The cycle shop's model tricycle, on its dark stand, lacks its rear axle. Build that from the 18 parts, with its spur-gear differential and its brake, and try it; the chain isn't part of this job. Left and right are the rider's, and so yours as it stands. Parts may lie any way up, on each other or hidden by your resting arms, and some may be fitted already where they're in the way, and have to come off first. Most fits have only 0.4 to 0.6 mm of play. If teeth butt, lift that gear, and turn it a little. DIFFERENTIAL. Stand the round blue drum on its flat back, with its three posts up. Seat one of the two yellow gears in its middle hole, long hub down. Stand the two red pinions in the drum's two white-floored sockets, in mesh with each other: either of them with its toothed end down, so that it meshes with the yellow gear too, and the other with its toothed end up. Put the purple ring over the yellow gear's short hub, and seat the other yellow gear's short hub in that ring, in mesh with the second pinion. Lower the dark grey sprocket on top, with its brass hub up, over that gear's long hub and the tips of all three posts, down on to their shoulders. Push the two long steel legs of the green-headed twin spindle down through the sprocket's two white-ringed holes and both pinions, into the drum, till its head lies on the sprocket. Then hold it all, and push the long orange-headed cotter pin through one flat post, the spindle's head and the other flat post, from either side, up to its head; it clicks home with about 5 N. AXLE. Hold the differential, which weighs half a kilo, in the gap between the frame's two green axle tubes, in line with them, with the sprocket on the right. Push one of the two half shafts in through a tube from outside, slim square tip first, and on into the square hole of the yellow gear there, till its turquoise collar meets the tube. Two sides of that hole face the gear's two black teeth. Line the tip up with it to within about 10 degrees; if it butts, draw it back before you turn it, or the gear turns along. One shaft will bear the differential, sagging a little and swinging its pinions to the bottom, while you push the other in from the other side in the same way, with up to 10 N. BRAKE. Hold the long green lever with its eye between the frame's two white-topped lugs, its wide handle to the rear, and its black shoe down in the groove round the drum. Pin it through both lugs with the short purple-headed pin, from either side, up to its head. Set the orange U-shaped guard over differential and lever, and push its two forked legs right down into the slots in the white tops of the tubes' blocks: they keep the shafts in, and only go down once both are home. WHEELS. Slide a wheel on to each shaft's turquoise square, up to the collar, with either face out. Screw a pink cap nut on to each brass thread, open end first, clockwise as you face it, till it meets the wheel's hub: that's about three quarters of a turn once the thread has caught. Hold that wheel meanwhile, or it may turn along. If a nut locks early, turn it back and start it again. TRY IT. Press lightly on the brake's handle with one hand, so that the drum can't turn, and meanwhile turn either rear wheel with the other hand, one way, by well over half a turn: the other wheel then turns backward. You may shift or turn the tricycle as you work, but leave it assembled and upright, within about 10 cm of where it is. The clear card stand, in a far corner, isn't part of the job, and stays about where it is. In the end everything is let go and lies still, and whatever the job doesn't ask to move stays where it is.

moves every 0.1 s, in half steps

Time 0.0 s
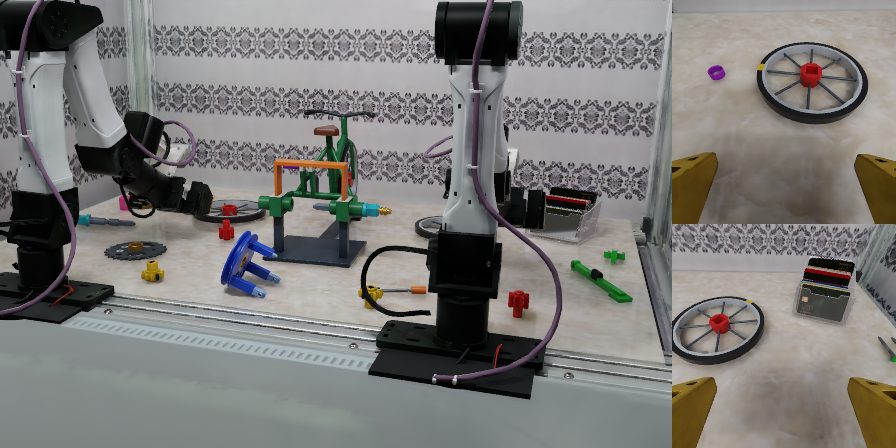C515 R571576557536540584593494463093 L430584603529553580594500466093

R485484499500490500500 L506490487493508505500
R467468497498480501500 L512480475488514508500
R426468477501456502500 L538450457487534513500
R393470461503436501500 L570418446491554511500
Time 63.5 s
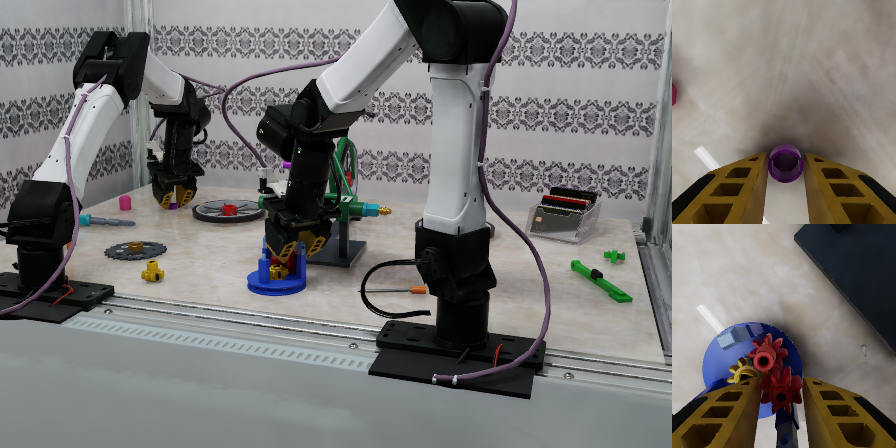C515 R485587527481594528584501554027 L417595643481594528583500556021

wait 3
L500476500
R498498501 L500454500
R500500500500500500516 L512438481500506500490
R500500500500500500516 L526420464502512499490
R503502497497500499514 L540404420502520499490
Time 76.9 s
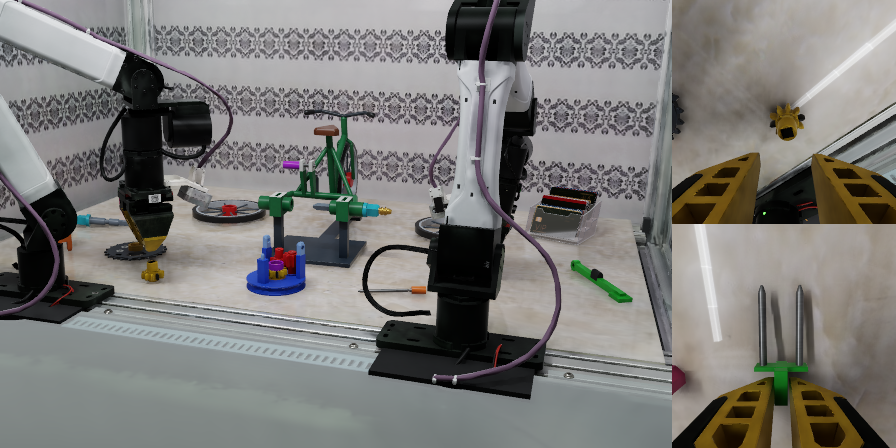C515 R559592536484599505533500595008 L430583530498600501547502412033

R510514509 L506536500501510496500
R511514513508500497492 L506538500501510497500
R511514513508500497492 L506538500501510497500
R511516513506500498492 L506538500501508497500
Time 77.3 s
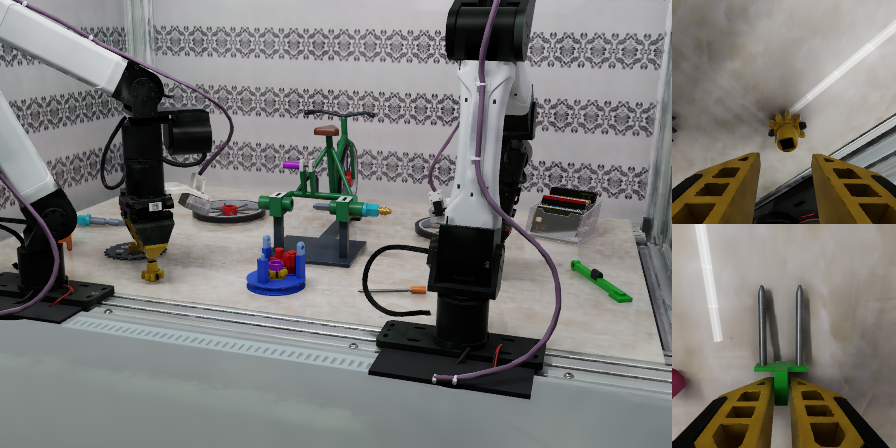C515 R559593536484599505532501595008 L430586530499600501547502412033

R512510515506500498493 L504538499501508497500
R512508515506500498492 L501540497500508500500
R512508515 L501532497500508500500
R511508513 L503526497500508500500
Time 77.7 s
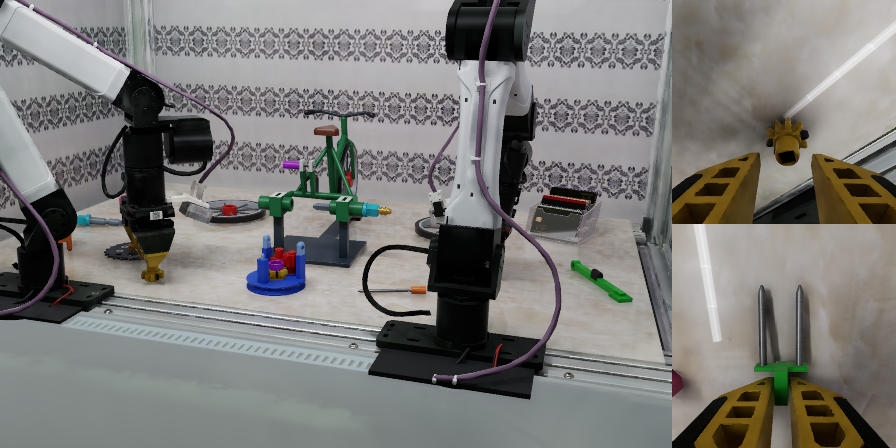C515 R559593536484599506532500595008 L430589530499600501547502412033

R511508513 L504520499501508497500
R508508512 L501518497501508497500
R505508509502500499516 L501518496500508500500
R504506505500500500516 L499518496500508500500
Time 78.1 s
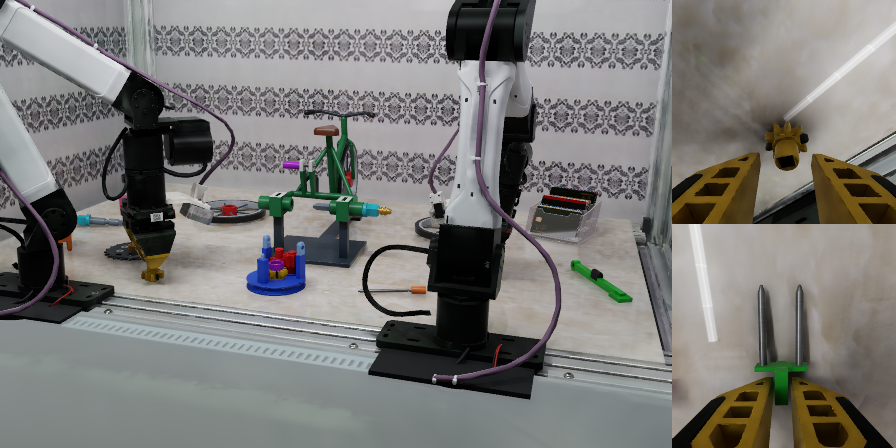C515 R560594537485599507532498595016 L430590530499600501546502411033

R503504503500500500513 L501514497500508500500
L502508499499506498500
L502504499
hold
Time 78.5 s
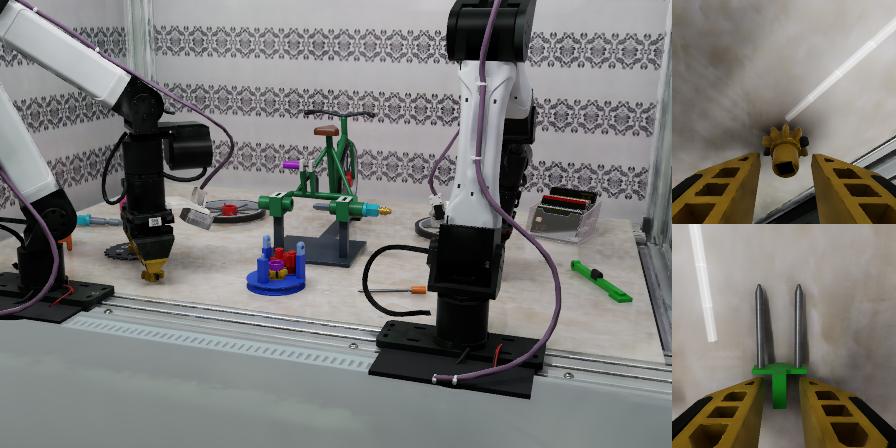C515 R560595538484599507531498595022 L430591530499600501543502410033

R502498499
R501498496
R499488496 L499500498500498500467
R499478496 L499500498500498500467
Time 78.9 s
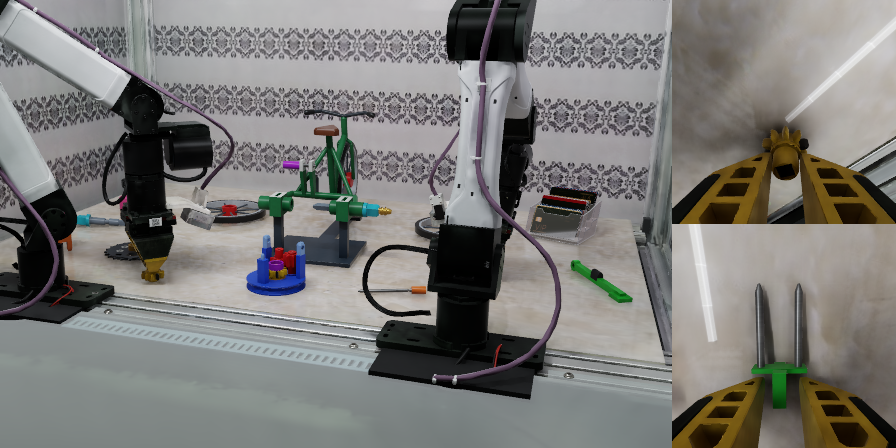C515 R560595538485599507531498595022 L430591530500600501543501410016

R499470496 L499500498500498500484
R499464496 L500500500500498500484
R499460498 L500500500500498500484
R500458500
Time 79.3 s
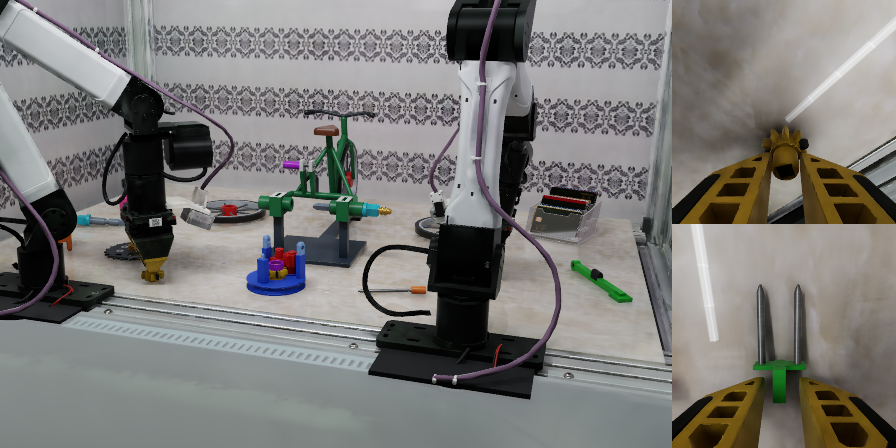C515 R560593538484599506531499595022 L430591530500600501543501410016

R500456500
R500454500
R499456498
R499462496
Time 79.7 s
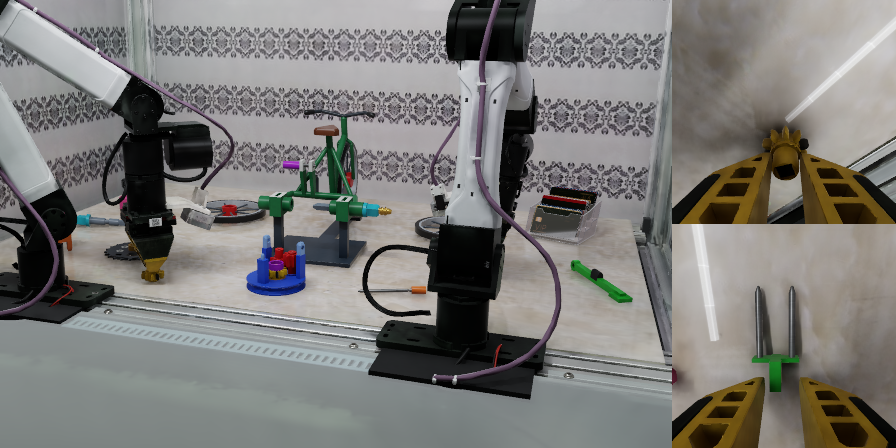C515 R560591538484599506531499595022 L430591530500600501543501410016

R499468496
R499470496
R499470498
R499474498
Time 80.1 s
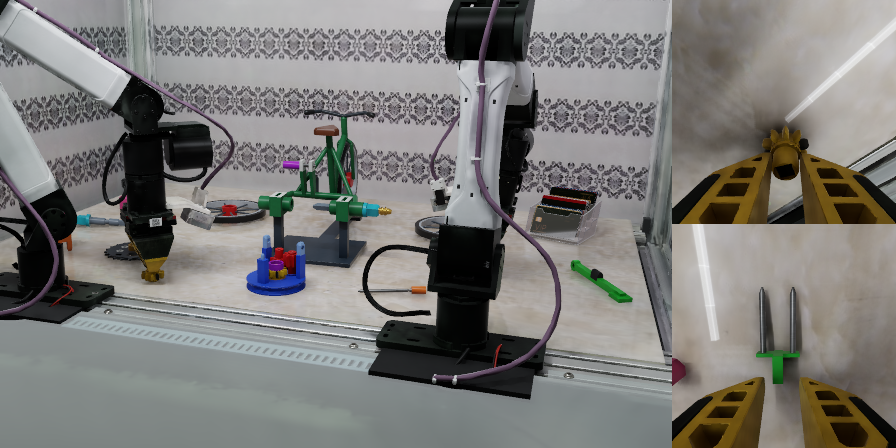C515 R560588538484599507531498595022 L430591530500600501543501410016

R499486498
R499496496
hold
hold
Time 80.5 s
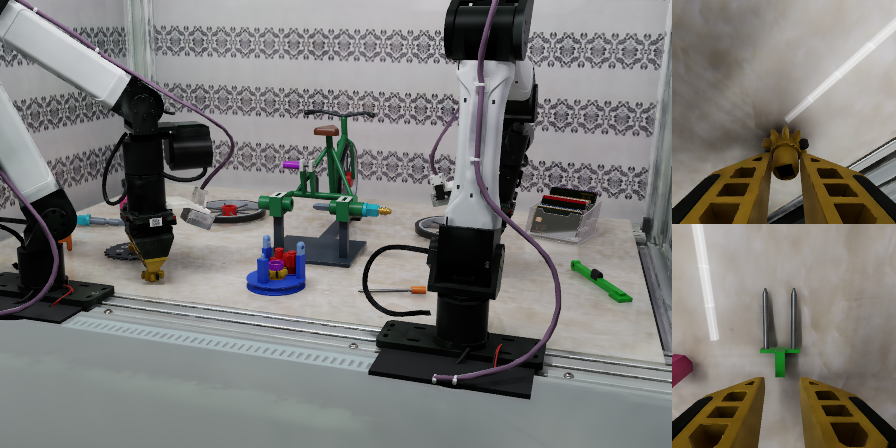C515 R560587538484599507532498595022 L430591530500600501543501410016

hold
hold
R475490507502500512510 L496482499499502503490
R450476513504498524510 L493464498
R419454524508496535505 L502450499499510503490
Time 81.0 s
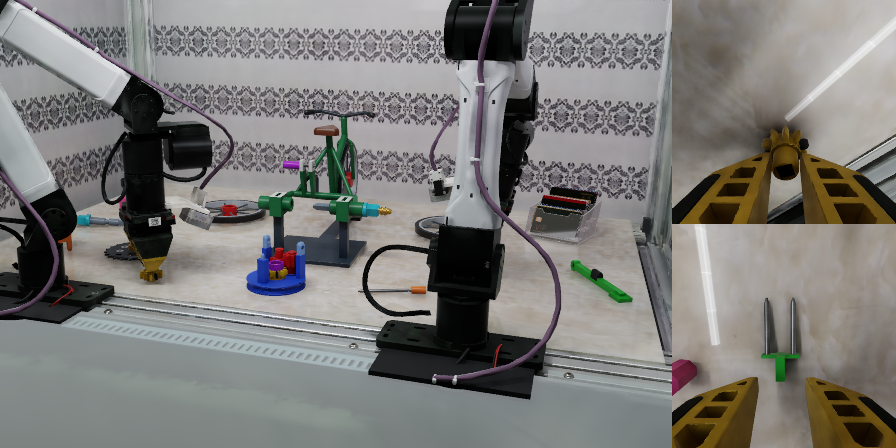C515 R557585539479597509531498595032 L430590529499600501543501410016

R397440532511496545500 L515438501500516500490
R373426538513494550500 L533436503500530500490
R361416538513494557500 L537442502501542502490
R365416538513494555500 L558442503500560506490
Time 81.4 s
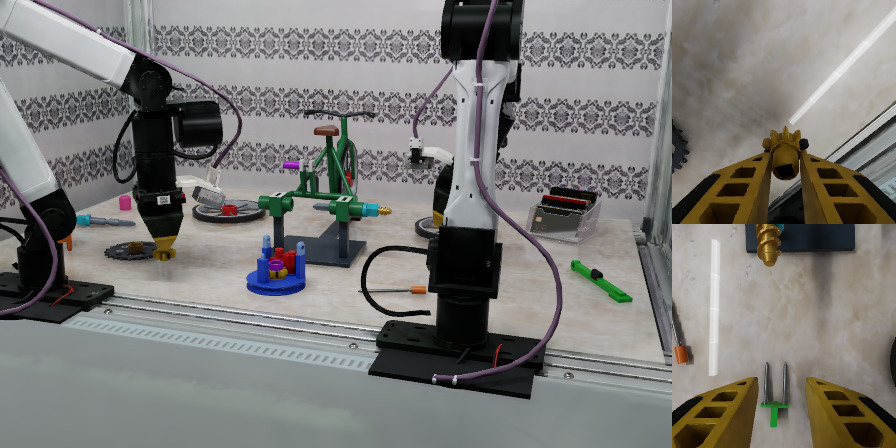C515 R541575545458590515527497596032 L436582530502600502532502405016

R371418538512494553500 L575440504500576506490
R393444527509496544500 L606434501502592506490
R408468517504496535500 L624432497503604503490
R439486508502498523500 L629442487503606503490
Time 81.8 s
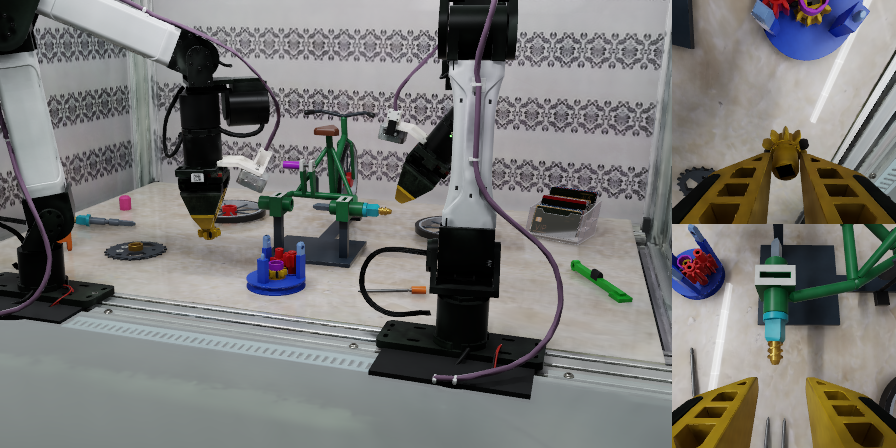C515 R527567549442580516525498597032 L456573530503600503490503401016

R463492509503500514500 L625452482504604505490
R480498509503502509500 L597468479504590505490
R484500508502502506500 L573478479503576508490
R486500507504500505500 L551490482503560508490
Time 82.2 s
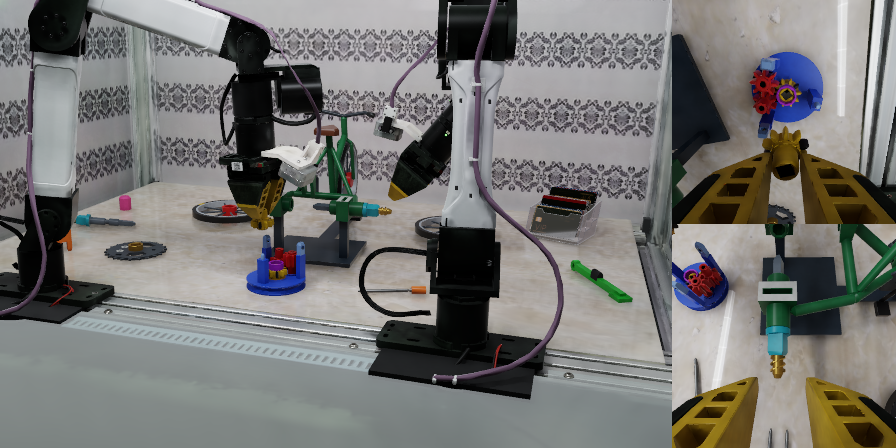C515 R525567549440578516525499597032 L474569527505600503451505413016

R486500507 L546496486502550506490
R487502505 L533514491501538504490
R489504499 L521526495501528504490
R495504498 L510538499501518504490
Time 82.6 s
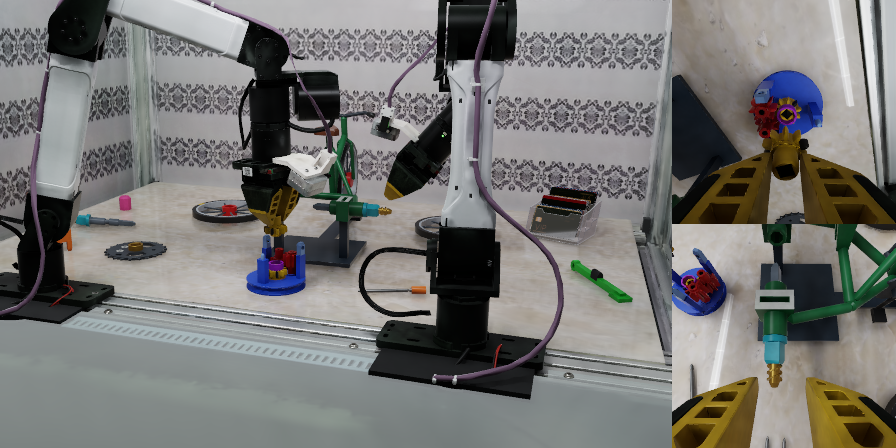C515 R524567550438577517525498597032 L478572525503600502437504422016

L506550500501512504490
L503542501501510504490
L505526502501508502490
L510510503502508499490
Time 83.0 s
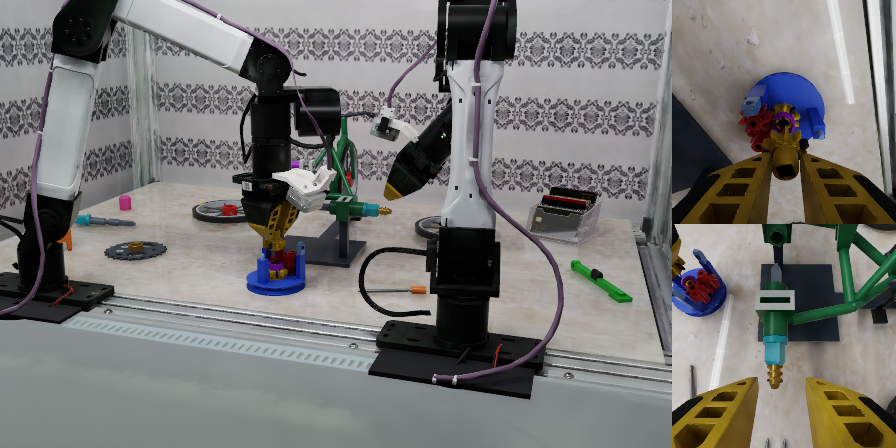C515 R524567550438577517525498597032 L478577524502600502436503423016

L508506504502508499490
L505506502500506500490
L503506503501506502490
L503506503
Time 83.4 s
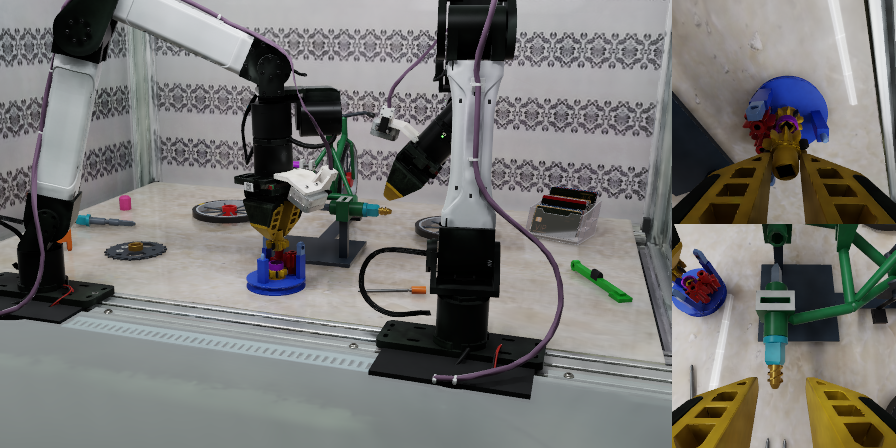C515 R524567550438577518525498597032 L479577525502600502434503425016

L501506504
hold
L503496503
L503496503
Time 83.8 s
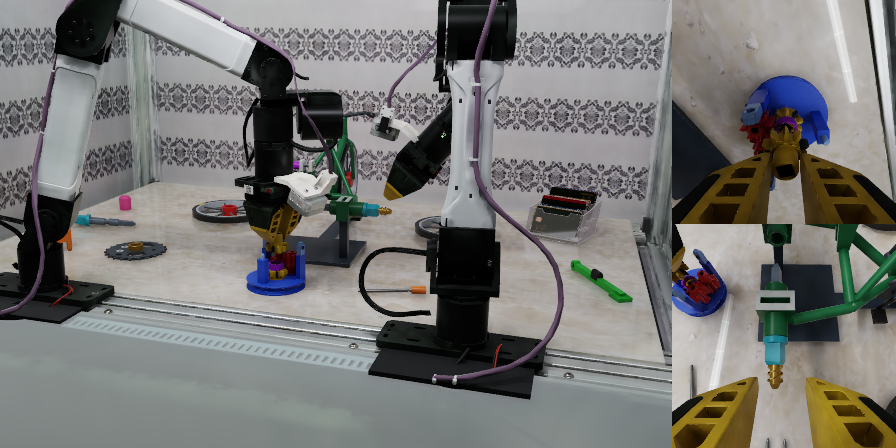C515 R524567550438577518525498597032 L479578525501600502433502426016

L503496503
L503496503
L503496501
L503496501
L503496501
L503496501
L501496502
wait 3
R497484503514500497500 L495502504498508501490
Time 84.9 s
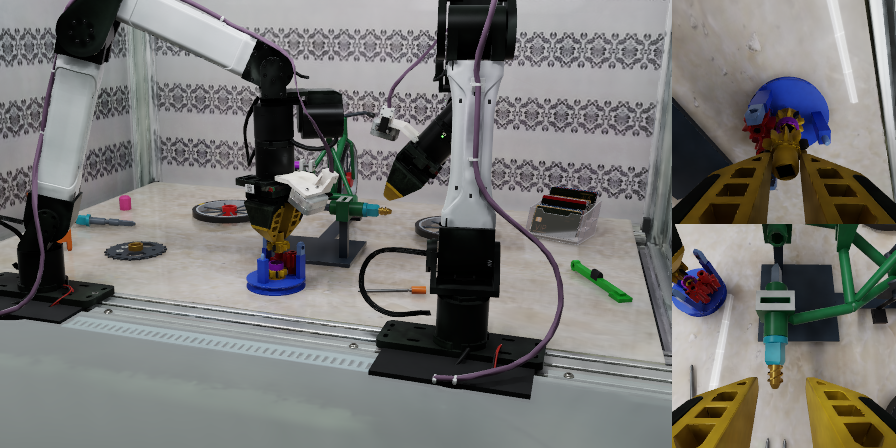C515 R523567550438577518525498597032 L479578525502600502433503426016

R496468506531502491500 L492504507496516501490
R492464507543500489500 L493504505496516499490
R490468514550500487500 L494504502496512499490
R494500519546502486500 L494506500496506499490
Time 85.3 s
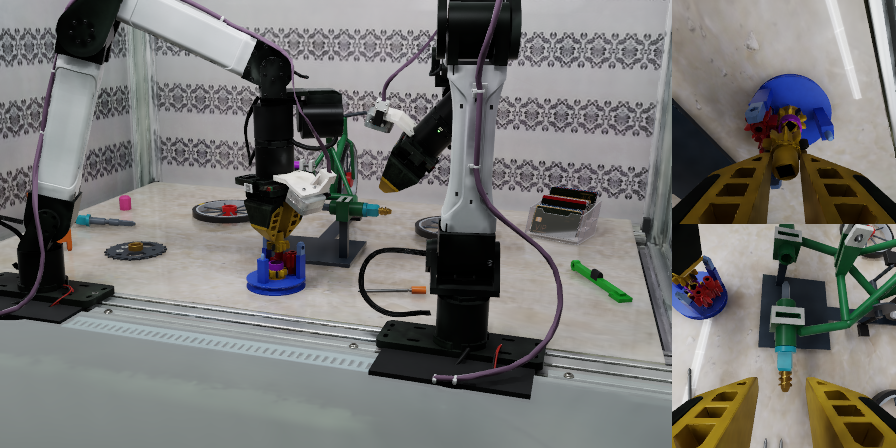C515 R521562546440574529523481595032 L479578525502600502429503430016

R500524523540504486500 L494508496496504499490
R502538523534506488500 L494510496
R502536525532506489500 L494512496
R505520526528506490500 L492512496
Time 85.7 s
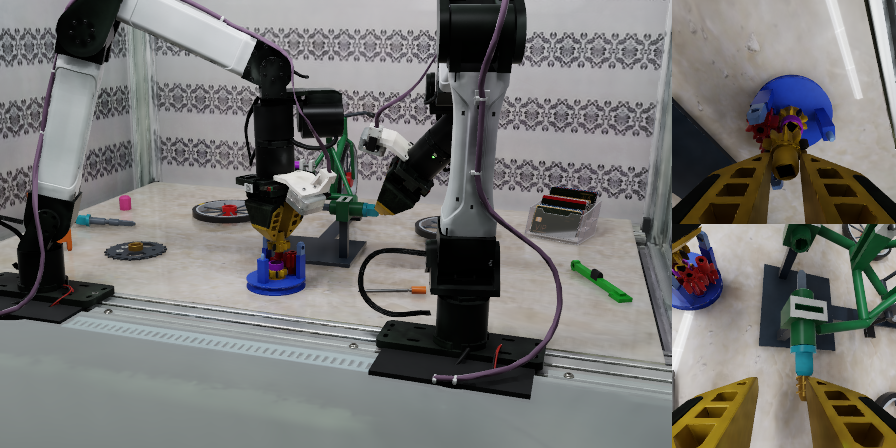C515 R519570543442573537522471593032 L479577525503600502429503430016

R502506535525506491500 L492514496
R502498544519506493500 L490516495494502502490
R497502541515504495500 L490518495494502502490
R498508537511504494500 L490518495494502502490
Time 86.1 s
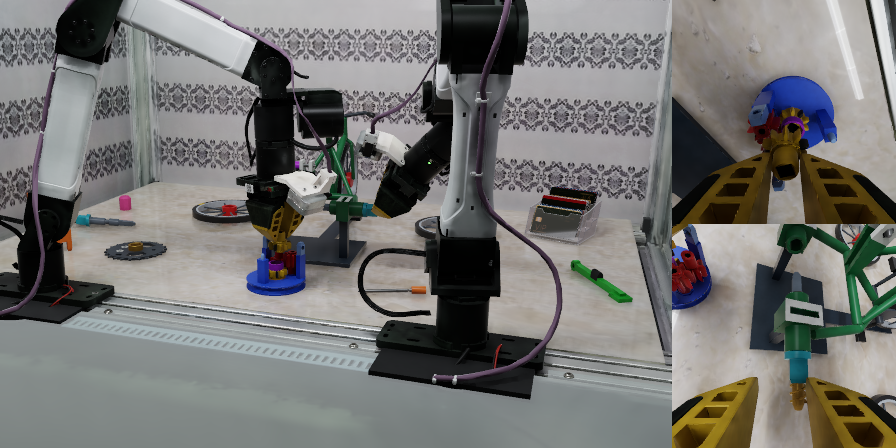C515 R518570546443570542522464591032 L480578526503600502428504430016

R497516533507506495500 L488520496494502502490
R497522533505506496500 L490520495494502502490
R500524530502506495500 L490518495495502504490
R502524529502506495500 L490518495494502502490
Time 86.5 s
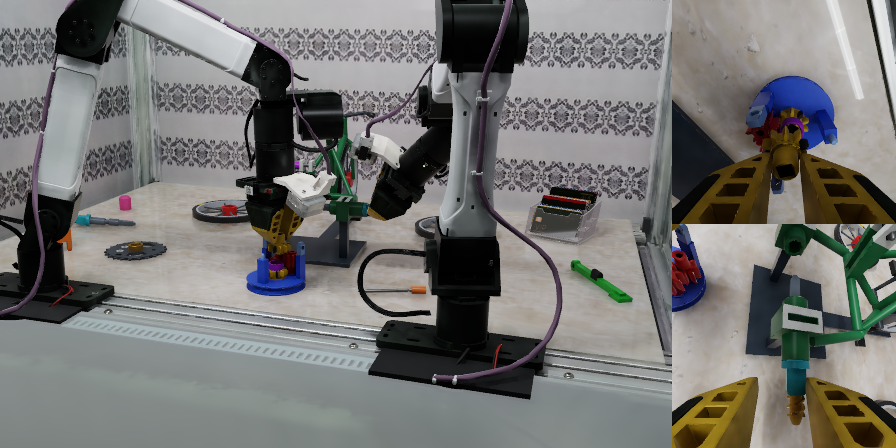C515 R517571547443570543522463590032 L480578525503600502428504431016

R499522528502506495500 L490520495
R500522525501506496500 L490520495494502502490
R502522523501506496500 L490520495495502504490
R505520520501506496500 L490520495495502504490
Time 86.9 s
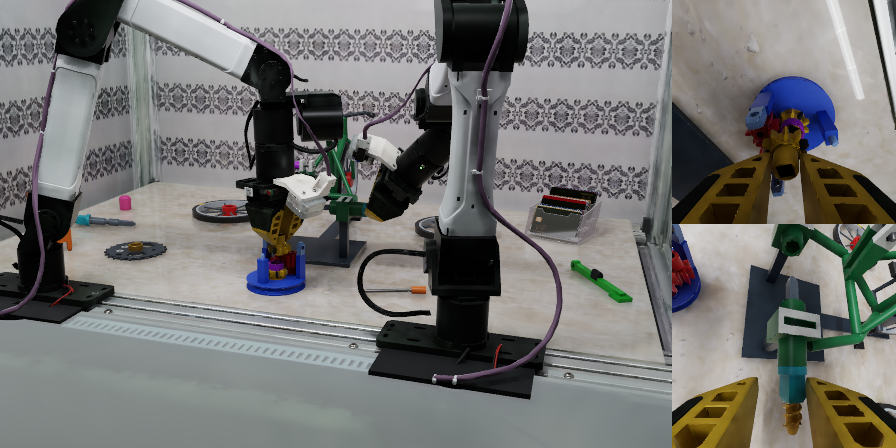C515 R516572548443570543522462590032 L480579525503600502428504431016

R506518517501506496500 L490520495495502504490
R506518517499504496500 L490518495495502504490
R506518517499504496500 L490518495495500504490
R506516513 L490518495495500504490
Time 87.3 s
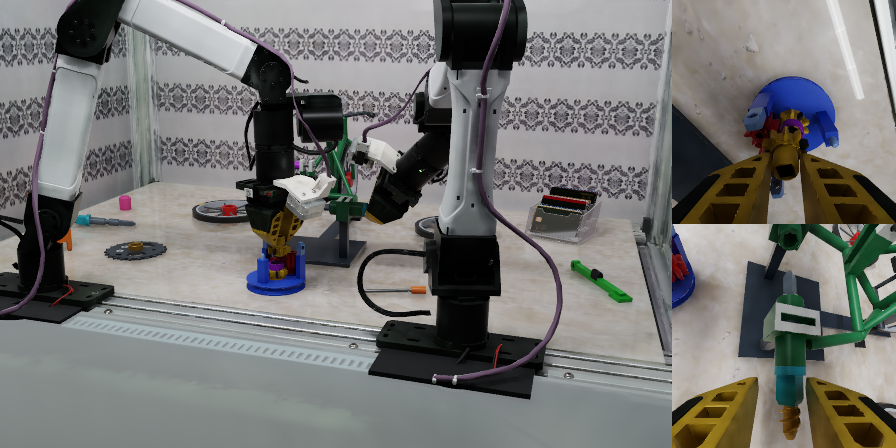C515 R516574549444570543522462590032 L479580525503600502428503431016

R505508509 L490516495
R503498508 L492510496
R500496506504500499468 L497504499
R499496504502500499468
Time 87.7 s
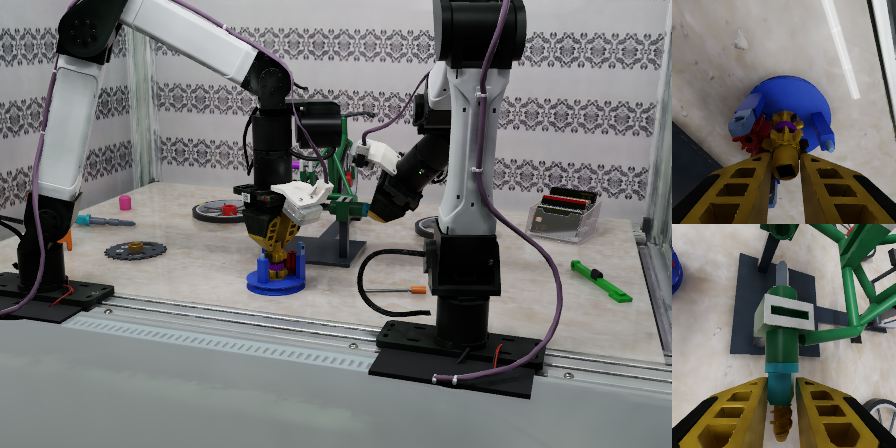C515 R517574551446571546523460589017 L478581525501600500428501431016

R497498497499500503483
R496500495496500501483
R496500495496500501483
R496500495
R496500495
R498500494
R496500495
R497500497
R497498497
R497498497
hold
R497498499
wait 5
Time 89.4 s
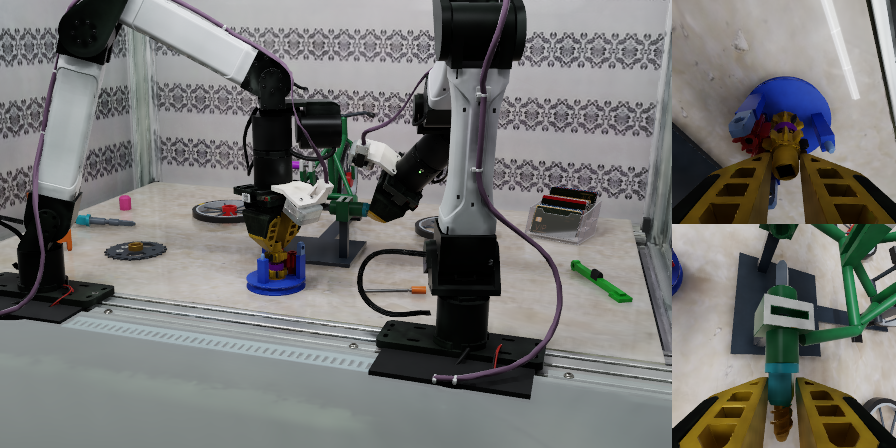C515 R517574551446571545524461589017 L478581525501600500428501431016

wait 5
L500502500
L502506499
L501510497
L501512497
L503510497
L506508498
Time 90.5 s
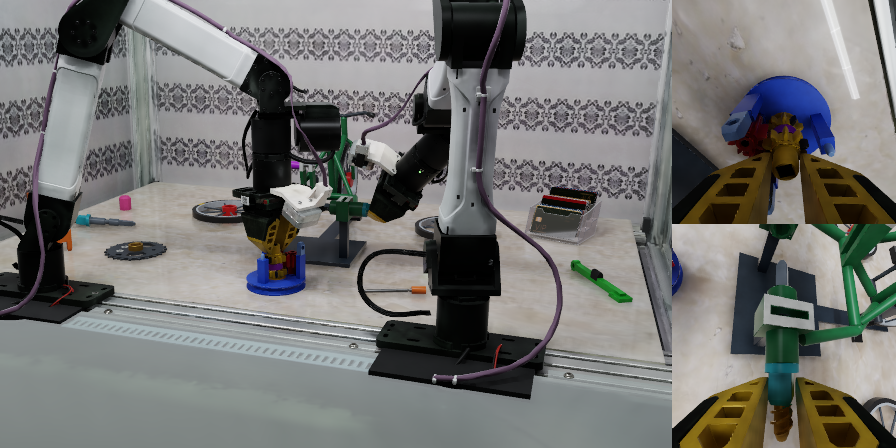C515 R517574551446571545524461589017 L478582525501600500428501431016

L506506498
L503504497
L503504497
L503504497
L503504497
L502504499
L502504499
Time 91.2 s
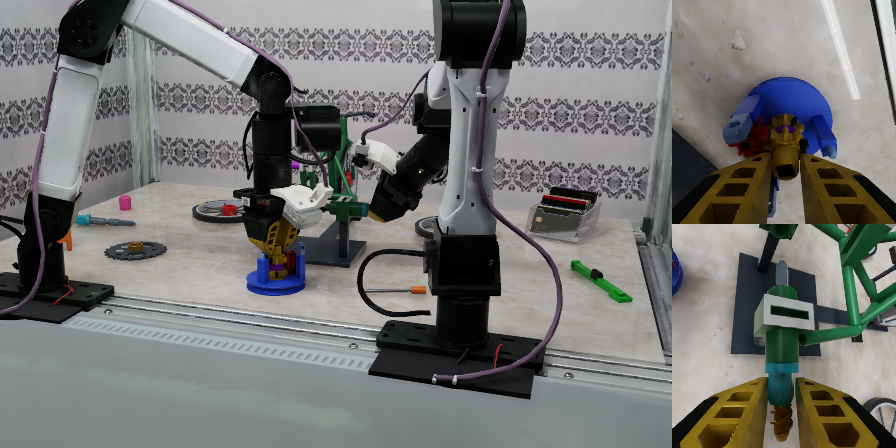C515 R517574551446571545524461589017 L478583525501600500428501431016

hold
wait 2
R500500500 L500500500500500500514
R503500501 L500500500500500500510
R506502500 L498500501500500500509
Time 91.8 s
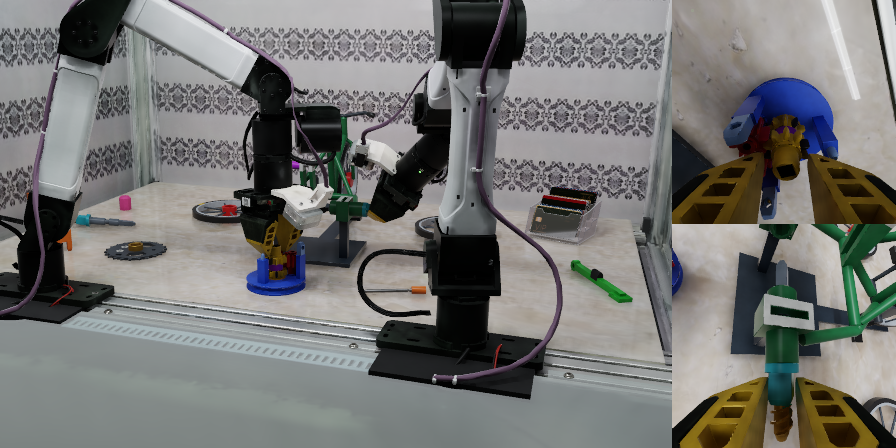C515 R517574551446571545524461589017 L478583525501600500428501431027

R512502498 L494500500
R516502499 L494490500
R520504497 L496476499
R521504495 L498464501500498500500
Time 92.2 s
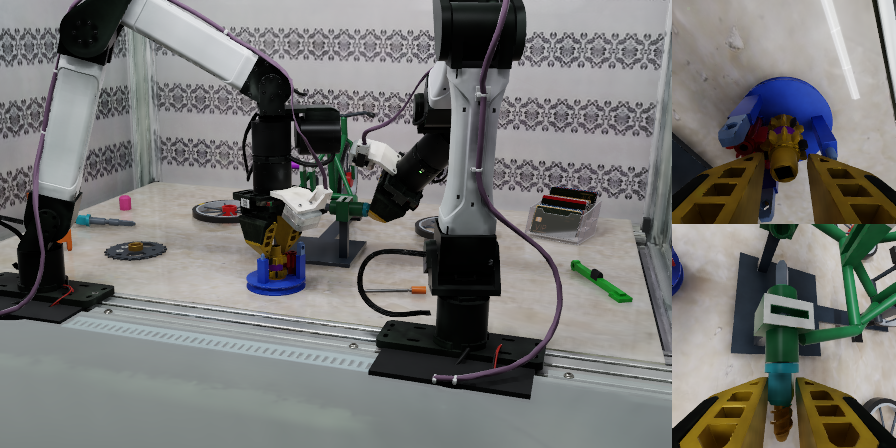C515 R517574551446571545523461589017 L478583525501600500428501431027

R523504494500500500490 L497452503
R523504494 L496444506500492500500
R523504494 L494442506500486500500
R525504493 L486448507500480500500
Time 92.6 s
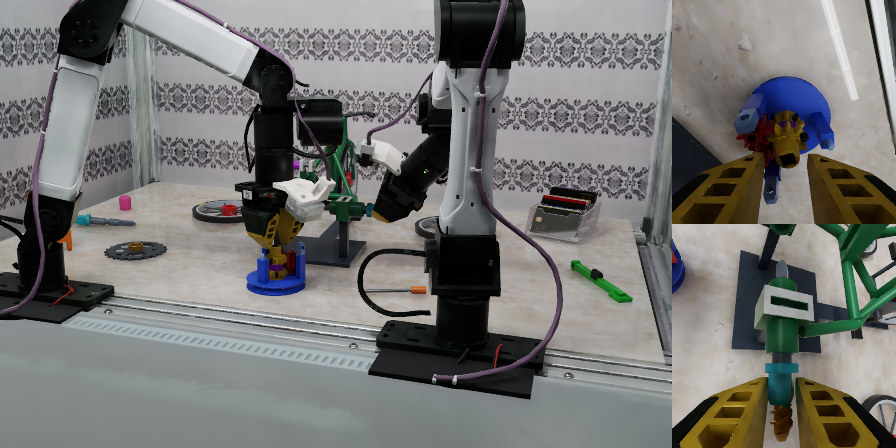C515 R519574551446571545524462589017 L479580525501600500430500429027

R525504493 L482450508500476500500
R525502493 L479454512499474498500
R525502493 L481452513501474497500
R527502493 L481452513501474496514
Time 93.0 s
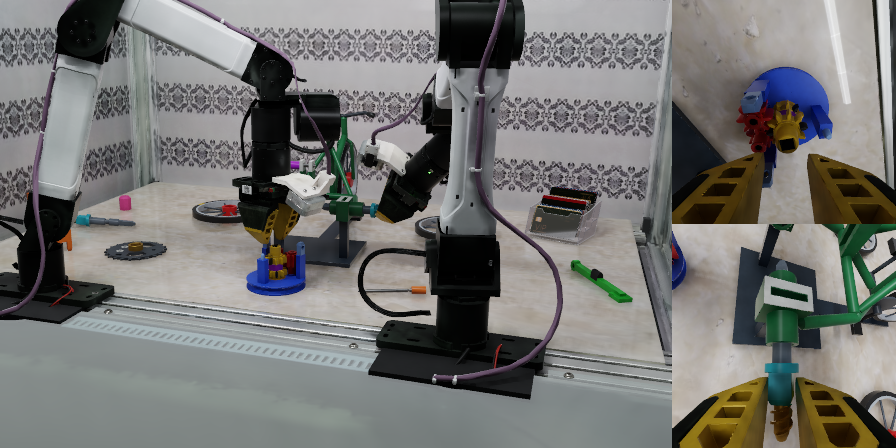C515 R520574550445571545524462589017 L477578526500600500438500422029

R527502493 L479456512501474497514
R527502493 L477458512501472497508
R527502493 L474462511499472498500
R526502495 L472464512500468500500
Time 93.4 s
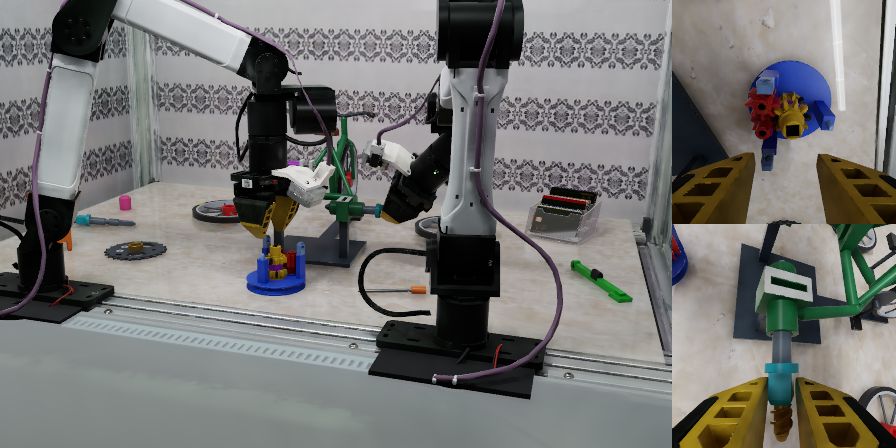C515 R522574550445571545524462589017 L476576528501600500448501415040

R526502495 L468466511500464500500
R520500495 L457466515499450503500
R513500495504498499490 L448462520499436503500
R509500497 L436456529499414503500
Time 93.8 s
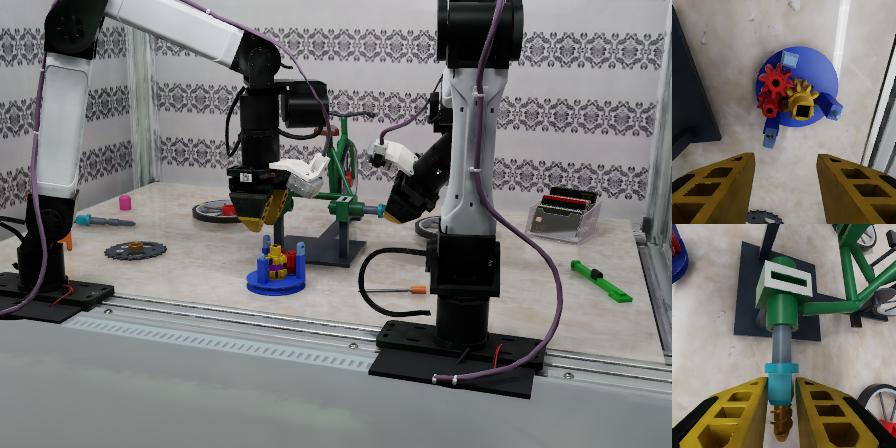C515 R523574549445571544524462590017 L473574531501600500470500405040

R511500496 L427452534499400503500
R511500496 L421452536497390503500
R512500498 L419454536497384503500
R511500496 L419458536497382503500
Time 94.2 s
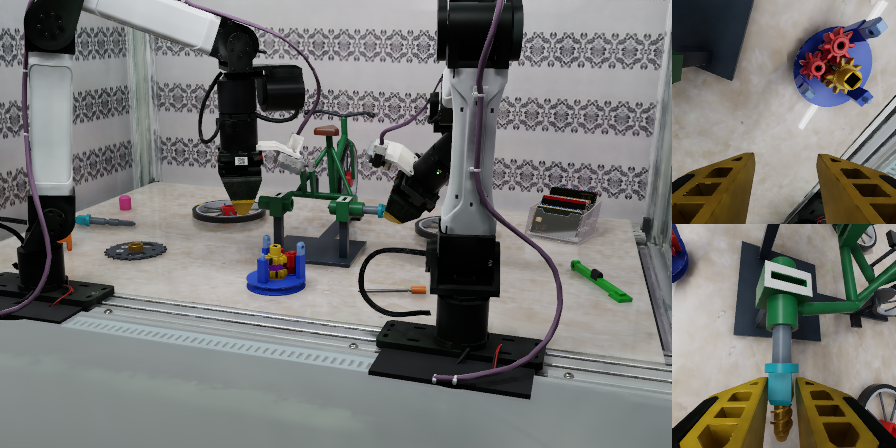C515 R523574549445571544524462589017 L464569538501600500522500402040

R512500498 L421462534497382503500
R509500497 L439470519497414503500
R508500497 L457478504499448503500
L475482494499476503500
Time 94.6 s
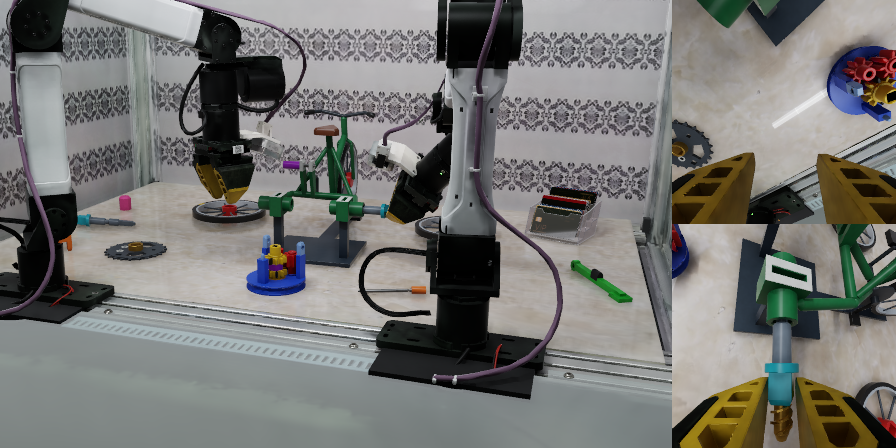C515 R524574549445571545523461589017 L458567542501600500559499419040

L478484493499488503500
L481482494501494502500
L481484494
L485484494
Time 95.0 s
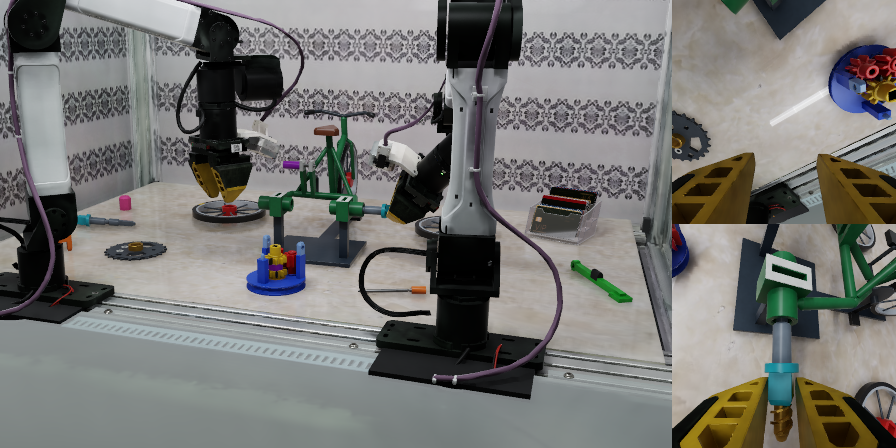C515 R525574549445571545523461589017 L456566541500600499562499421040

L488488496
L493496498
hold
hold
